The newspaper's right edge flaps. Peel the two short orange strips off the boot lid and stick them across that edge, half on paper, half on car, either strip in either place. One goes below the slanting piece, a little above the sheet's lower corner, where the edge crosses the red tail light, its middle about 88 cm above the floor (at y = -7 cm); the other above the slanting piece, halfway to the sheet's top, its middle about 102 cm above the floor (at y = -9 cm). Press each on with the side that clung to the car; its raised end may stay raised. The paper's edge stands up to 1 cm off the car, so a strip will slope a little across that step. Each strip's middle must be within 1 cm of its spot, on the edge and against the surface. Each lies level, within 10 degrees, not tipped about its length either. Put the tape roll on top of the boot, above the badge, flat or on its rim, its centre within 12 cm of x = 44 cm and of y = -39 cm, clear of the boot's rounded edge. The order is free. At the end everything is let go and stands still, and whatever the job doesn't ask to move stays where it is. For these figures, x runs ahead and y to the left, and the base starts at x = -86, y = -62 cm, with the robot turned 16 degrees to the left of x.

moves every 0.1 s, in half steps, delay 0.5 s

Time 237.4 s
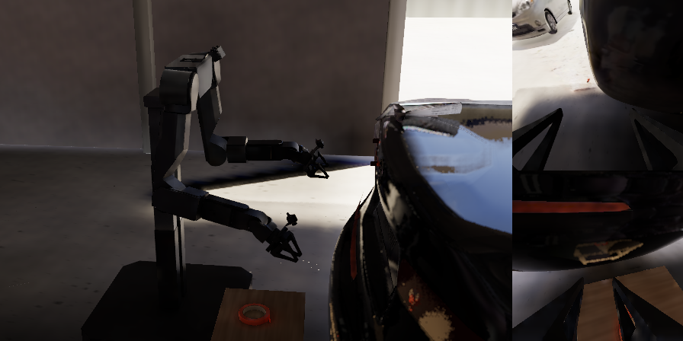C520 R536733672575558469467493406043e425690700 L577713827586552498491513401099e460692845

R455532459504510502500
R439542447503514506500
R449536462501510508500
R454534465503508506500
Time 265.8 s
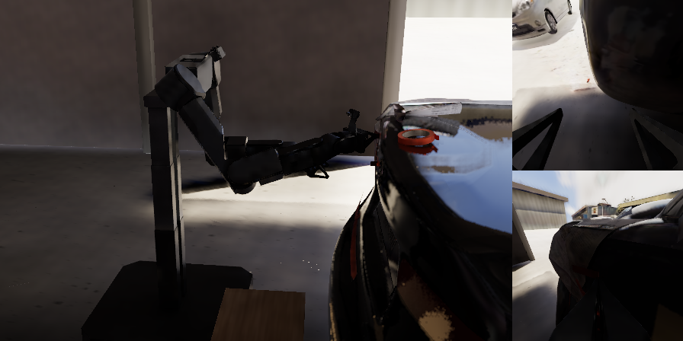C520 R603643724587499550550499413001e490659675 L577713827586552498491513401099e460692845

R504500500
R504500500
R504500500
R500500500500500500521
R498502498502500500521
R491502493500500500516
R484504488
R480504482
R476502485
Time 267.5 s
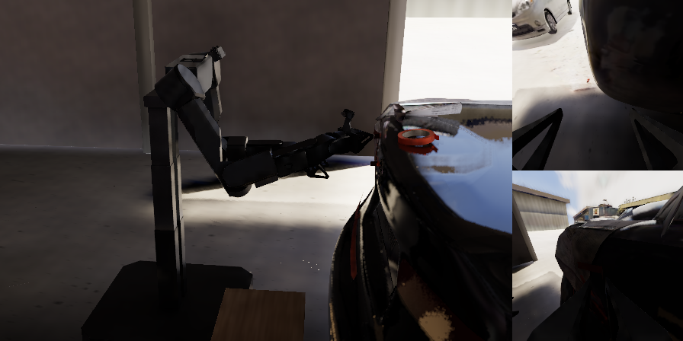C520 R597642722586498551551500414021e485660672 L577713827586552498490513401099e460692845

R458512418498516500500
R459508424498514498500
R459510426496512500500
R459508426496512500500
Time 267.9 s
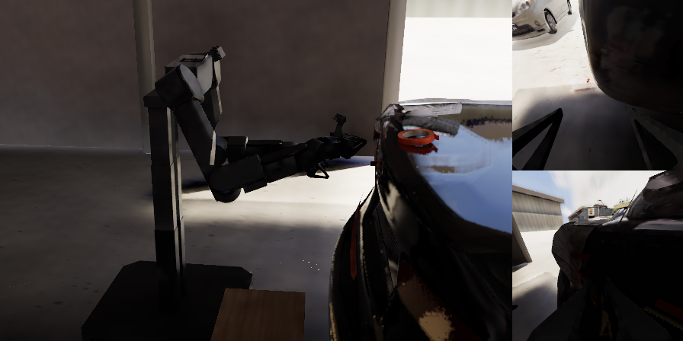C520 R590644711589498545545500411021e476662667 L577713827586552498490513401099e460692845

R459506422496514500500e445500478
R459508426496514502500e446500482
R467508427498514500500
R476506432496512500500
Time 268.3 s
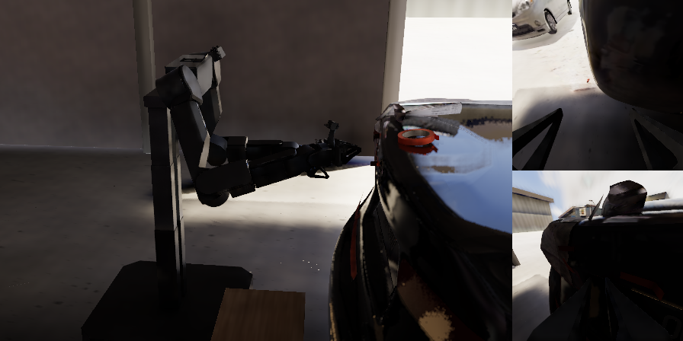C520 R584647697593498536536501407021e466663662 L577713827586552498490513401099e460692845

R484504448496510500500
R504504469498506500500
R520508484
R527510487
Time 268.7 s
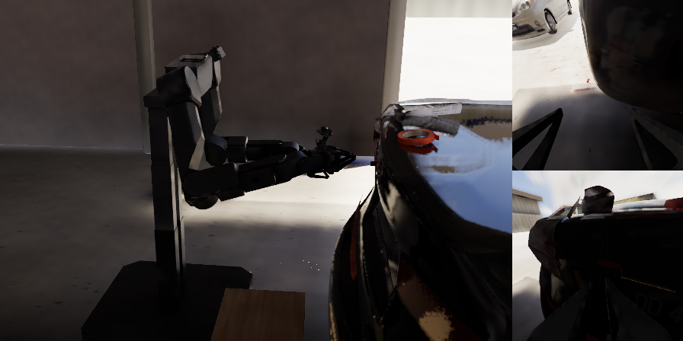C520 R578648684596499527527502404021e457663659 L577713827586552498490513401099e460692845

R521500493496502500500
R516506498
R513510507
R515508504
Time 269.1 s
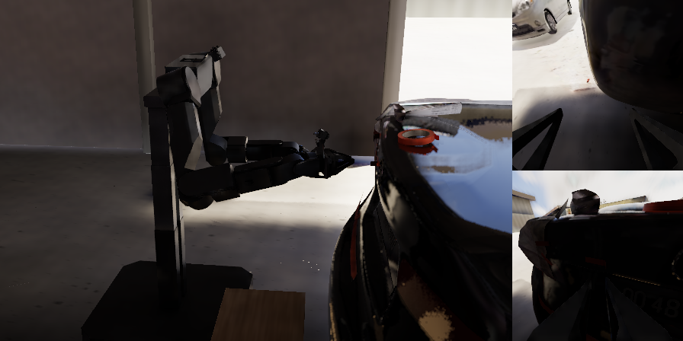C520 R578649677597499522522501403021e455662658 L577713827586552498490513401099e460692845

R514504502
R514506502
R512506503
R508506503
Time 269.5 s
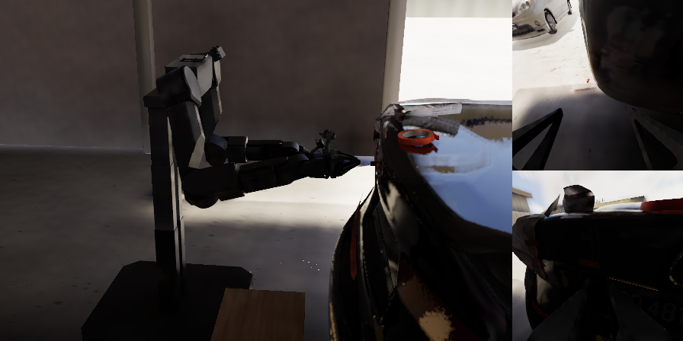C520 R581649675598499521521499402021e458661658 L577713827586552498490513401099e460692845

R502506502
R500506500
R498504500
R498506500
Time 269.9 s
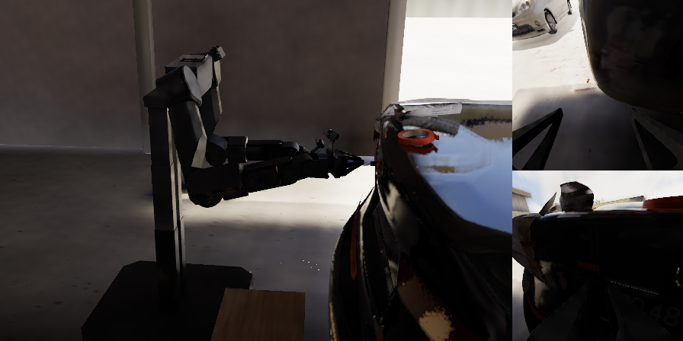C520 R584649676598499521521499402021e461661658 L577713827586552498490513401099e460692845

R498504500
R498504500
R498504500
R498504500
hold
R504504500500500502496
R510506501
R510508499
R514504500
R516502502
R514502502
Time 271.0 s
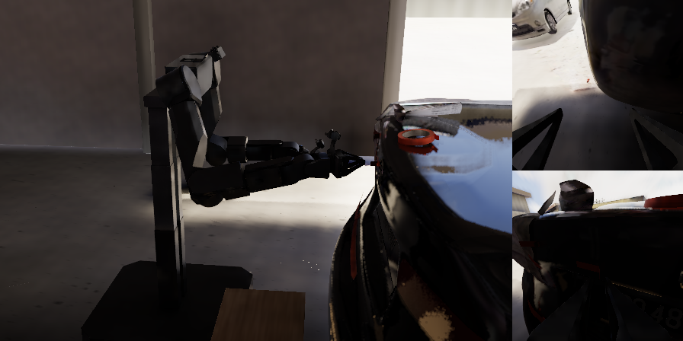C520 R585649676598499521521499402020e462661659 L577713827586552498490513401099e460692845

R514500502
R514500502
R515498504
R515498504
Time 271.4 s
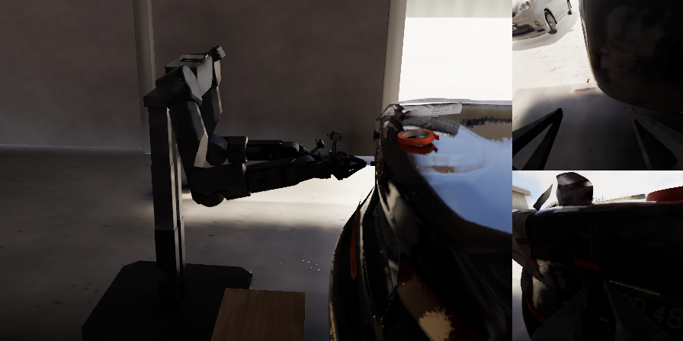C520 R587650676598501521521499402017e463661659 L577713827586552498490513401099e460692845

R515500504
R512500503
R508498501
R504498500
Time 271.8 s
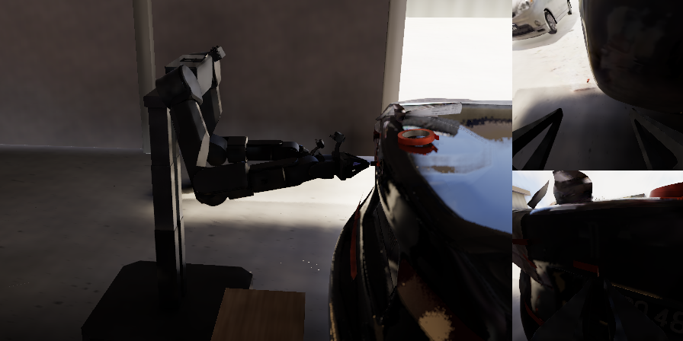C520 R589651676598501521521499402017e465661660 L577713827586552498490513401099e460692845

R504498502
R504498502
R504498502
hold
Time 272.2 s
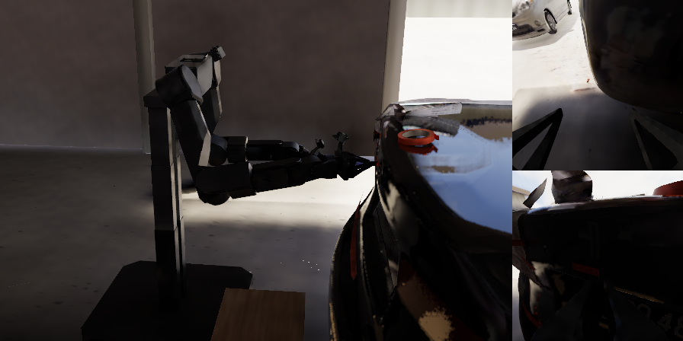C520 R591651677598501521521499402017e467660660 L577713827586552498490513401099e460692845

hold
hold
R500500500500500500482
R500500500500500500482
R500500500500500500495
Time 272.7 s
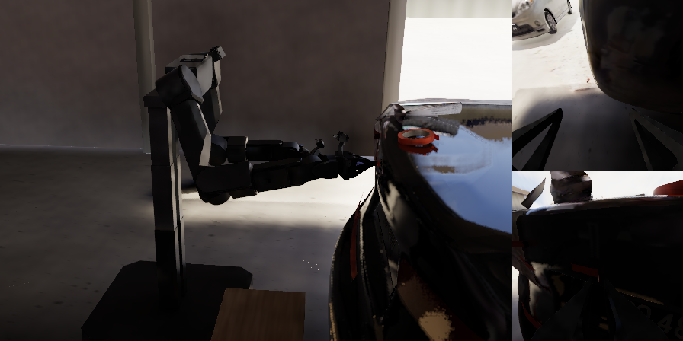C520 R591651677598500521521500402017e468660661 L577713827586552498490513401099e460692845

hold
hold
hold
hold
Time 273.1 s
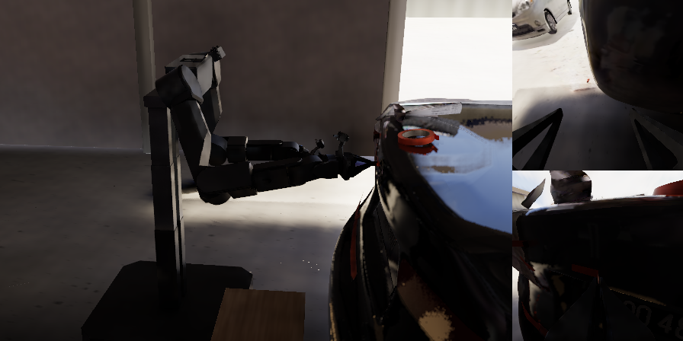C520 R591651677598500521521500402003e468660661 L577713827586552498490513401099e460692845

hold
R480500504
R463502508
R451506526
R450516540500496500499
R471522558500494498499
R491526563498494496499
R500530572500494496499
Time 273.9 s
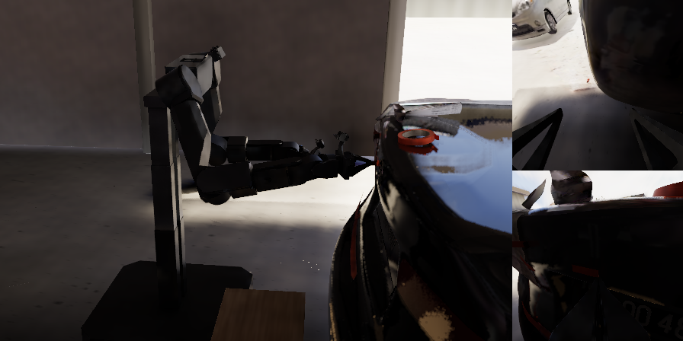C520 R591650677598500520520500402001e467661661 L577713827586552498490513401099e460692845

R501536576502492498499
R501538572502494500499
R502542570500496500499
R498530551
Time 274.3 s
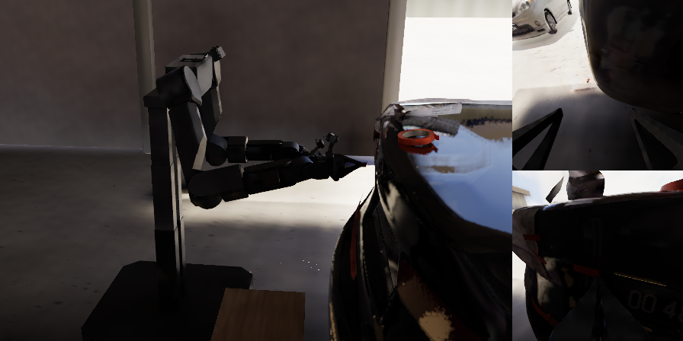C520 R585654684598500521521499402001e462665662 L577713827586552498490513401099e460692845

R497534547502496502499
R502536550500496500499
R504548568
R502542548
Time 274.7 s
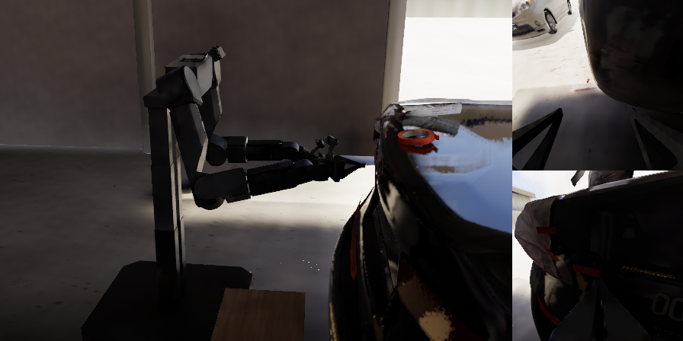C520 R586659697597498524523498403001e464670668 L577713827586552498490513401099e460692845

R499538544500498502499
R501542546500498500499
R504554568
R501544546500496504499
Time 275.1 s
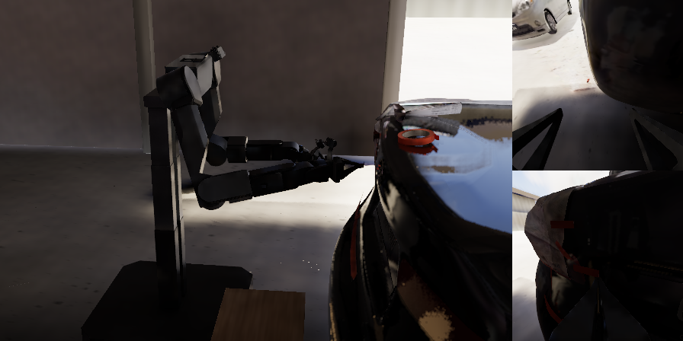C520 R587664708596496526526498403001e467673674 L577713827586552498490513401099e460692845

R501540544
R505540542498498500499e506518538
R506540550
R516530534
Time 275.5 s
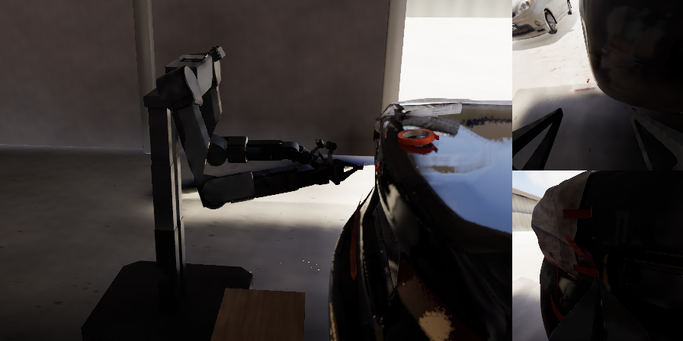C520 R589669718596495528528498404001e469676680 L577713827586552498490513401099e460692845

R523524511
R519520504
R522504501
R524502497
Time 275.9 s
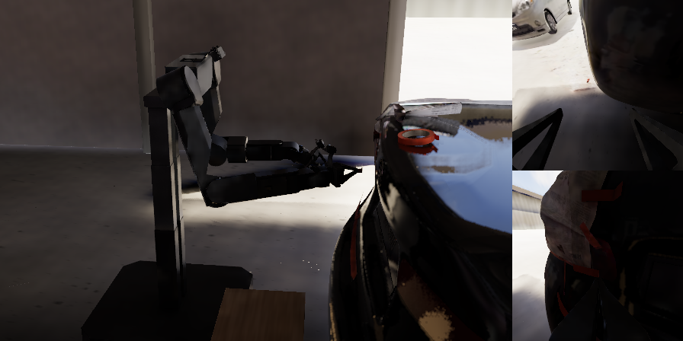C520 R590675728595495530530497405001e472678686 L577713827586552498490513401099e460692845

R524506495
R514504496
R510506499
R512506499
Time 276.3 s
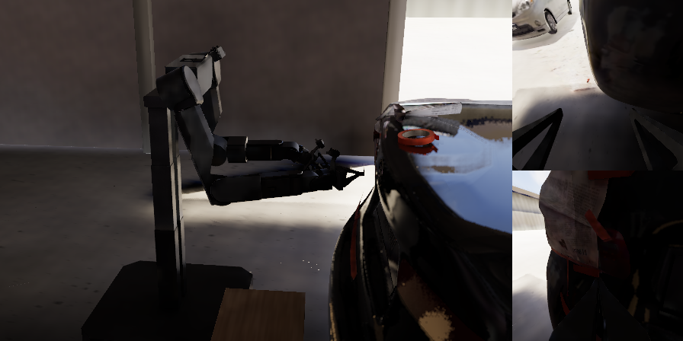C520 R593680732595496530530498405001e475679691 L577713827586552498490513401099e460692845

R516502498
R516500498
R514504498
R510504499
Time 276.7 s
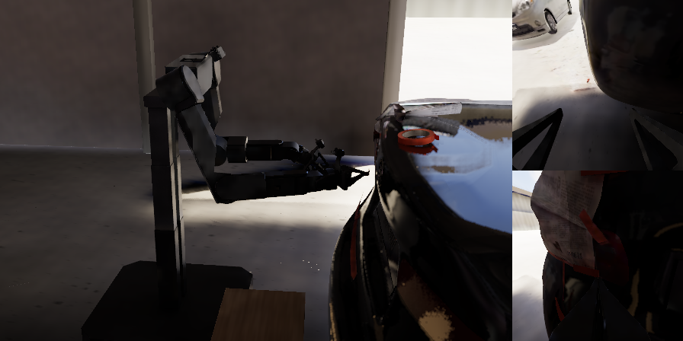C520 R597679731595496530530498405001e478678691 L577713827586552498490513401099e460692845

R504504498
hold
hold
hold
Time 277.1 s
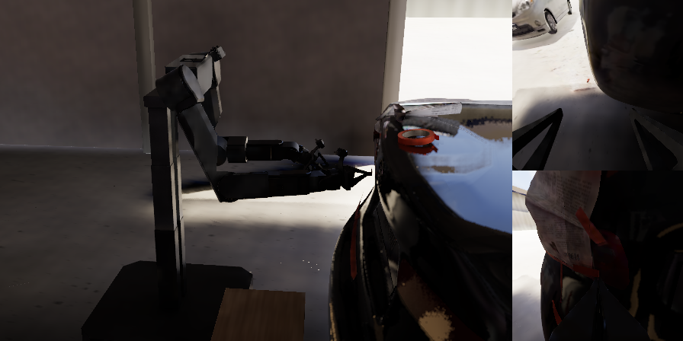C520 R600679731595496530530498405001e481676692 L577713827586552498490513401099e460692845

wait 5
R502500496
R503496494
R505494491
R507492491
R505492491
R505492491
R503492494
R503492494
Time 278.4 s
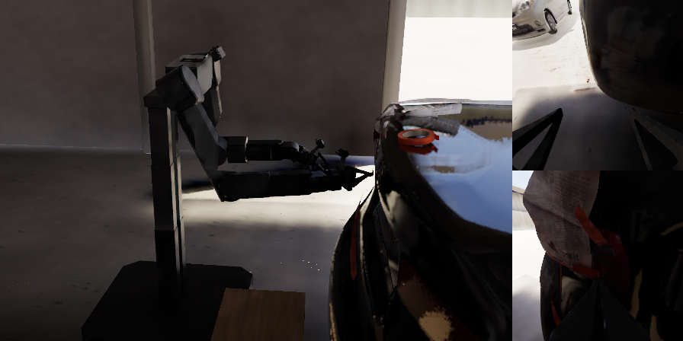C520 R601680731595497531531498405001e482676692 L577713827586552498490513401099e460692845

R505492493
R505494495
R506496497
R504500498
R506500497
R508500497
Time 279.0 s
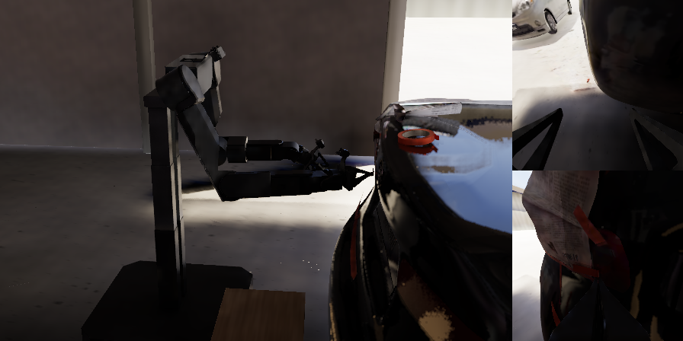C520 R601680731595497531531498405001e482676692 L577713827586552498490513401099e460692845

R508500497
R507500495
R505498495
R505500495
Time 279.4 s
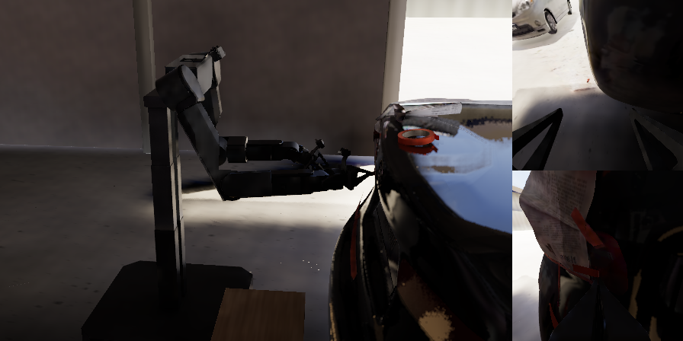C520 R602679730595496531531498405001e483675692 L577713827586552498490513401099e460692845

R505498495
R505498495
R505498495
R505500495
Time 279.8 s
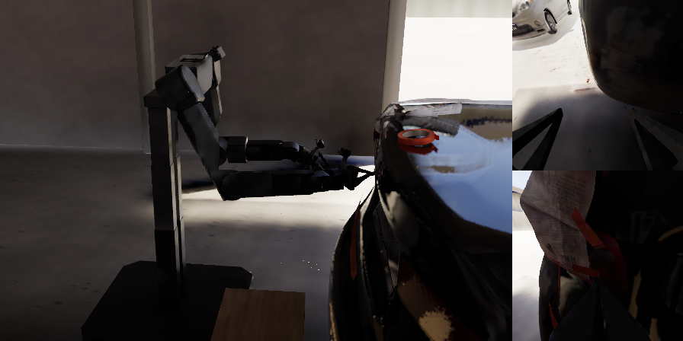C520 R602679730595496531531498405001e483675691 L577713827586552498490513401099e460692845

R502500498500500498521
R498500498500500500521
R489502495500502500516
R481504494
R475500497
R471506495
R460508485
R451504474
R440490467
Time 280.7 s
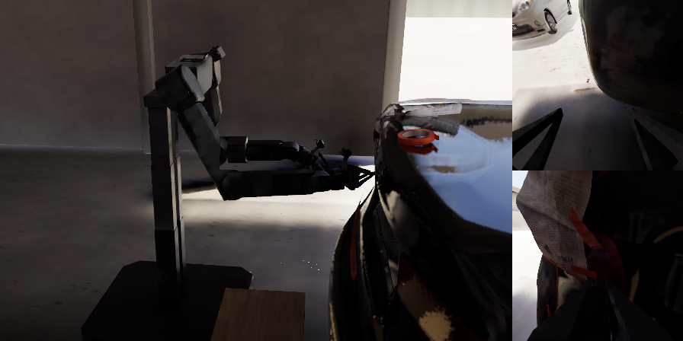C520 R603678730595496530530498405021e483675691 L577713827586552498490513401099e460692845

R433476464498500502500
R442466469
R443446464500500498500
R437438459500500502500
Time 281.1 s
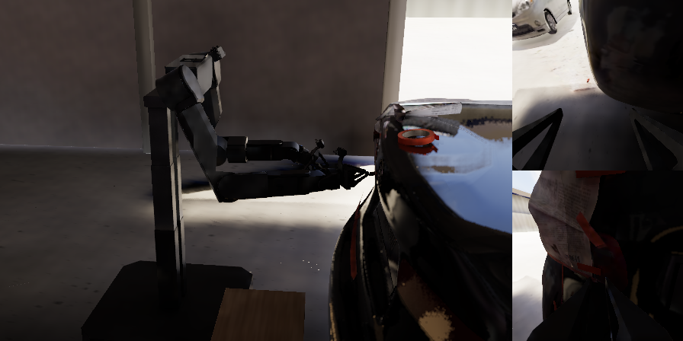C520 R598678730595495531531499405021e479677690 L577713827586552498490513401099e460692845

R441438461498502498500
R452450467498502498500
R473474491
R483488496
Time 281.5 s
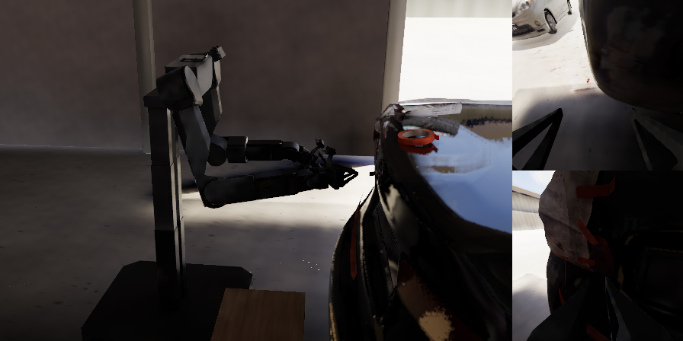C520 R588675724595498530530500405021e468679684 L577713827586552498490513401099e460692845

R490502497
R490502497
R492504497
R492504497
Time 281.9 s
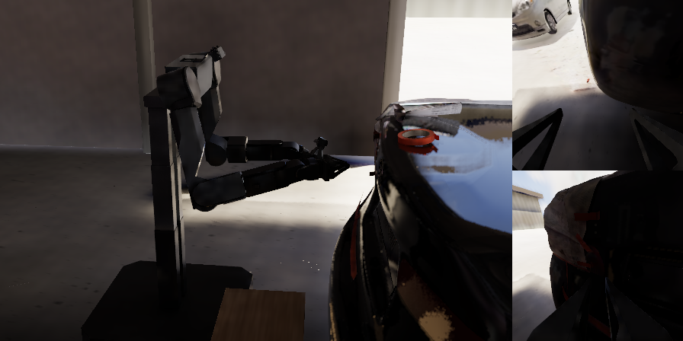C520 R579666717596500529529501404021e461678678 L577713827586552498490513401099e460692845

R493504495
R496500496
hold
hold
hold
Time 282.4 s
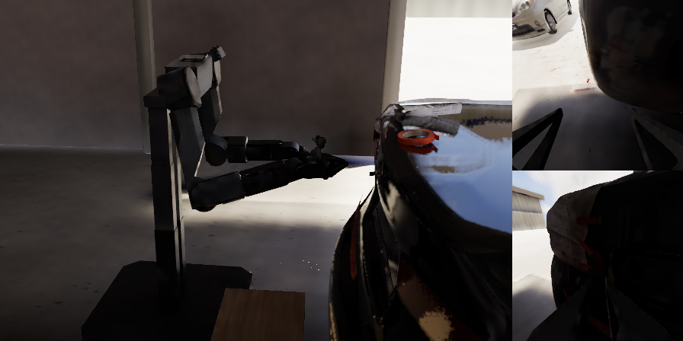C520 R578665718596499530530501404021e460678678 L577713827586552498490513401099e460692845

hold
hold
hold
hold
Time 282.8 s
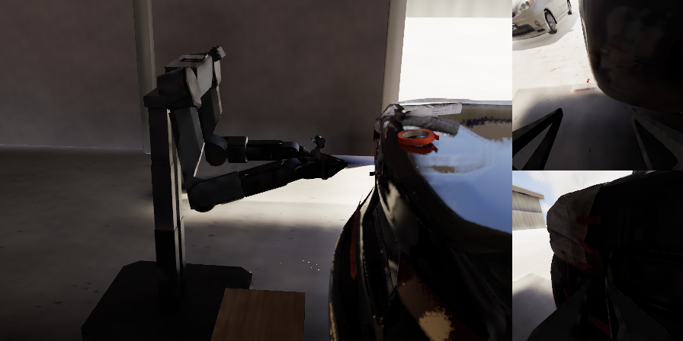C520 R578665717596500529529500404021e460678678 L577713827586552498490513401099e460692845

hold
hold
hold
hold
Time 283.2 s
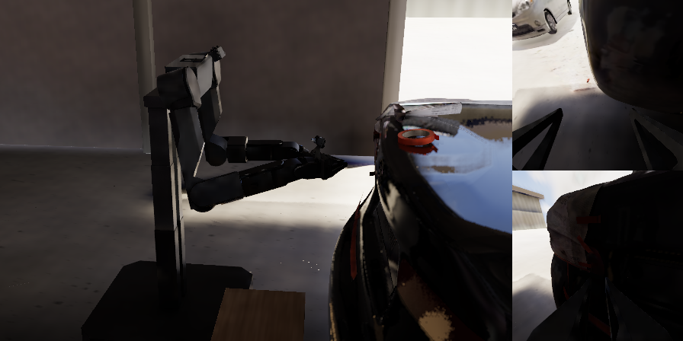C520 R578665717596500529529500404021e460678678 L577713827586552498490513401099e460692845

hold
hold
hold
hold
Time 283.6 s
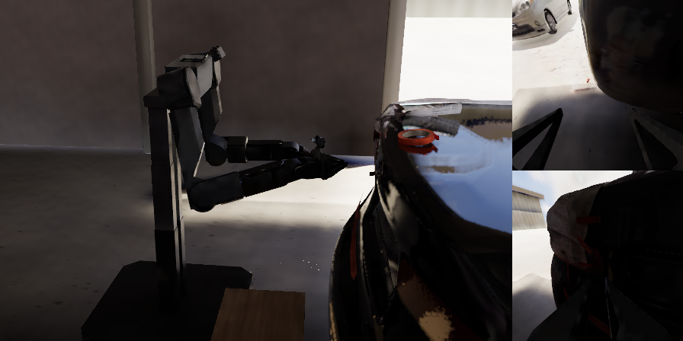C520 R578665717596500529529500404021e460678678 L577713827586552498490513401099e460692845

done
